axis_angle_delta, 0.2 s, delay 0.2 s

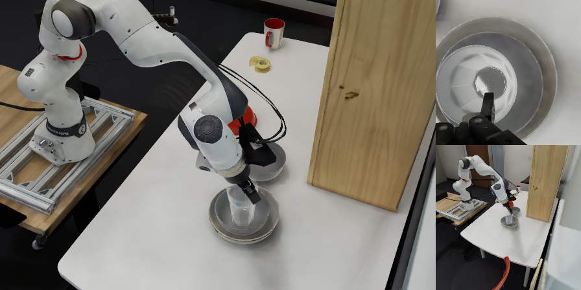R 659 -36 233, 18 35 -92, 80 -60 -8, 76. Camera 1025 -983 1406, -31 64 -70, 90 44 0

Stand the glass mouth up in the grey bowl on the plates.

position: -1.0 0.1 0.0; rotation: -0.82 0.57 -0.04 1.1; gripper: 8.7
